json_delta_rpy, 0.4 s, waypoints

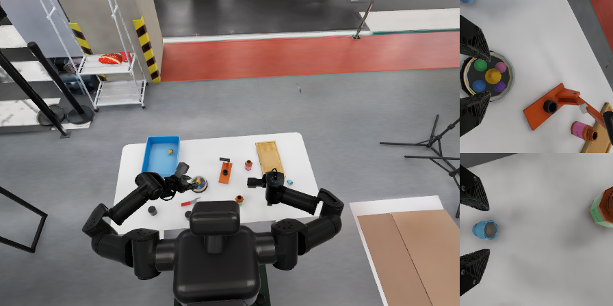R 370 -294 36, 0 -5 -100, 99 -17 1, 54. L 471 130 105, 49 -42 -77, -65 -76 0, 44. Camera -188 -29 1405, 54 -4 -84, -6 -100 1

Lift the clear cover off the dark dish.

{"right": {"position": {"x": -0.9, "y": -2.1, "z": -16.4}, "rotation": {"roll": 0.0, "pitch": 0.5, "yaw": 0.0}, "grip": 0.01}, "left": {"position": {"x": 0.0, "y": 0.0, "z": 0.1}}}
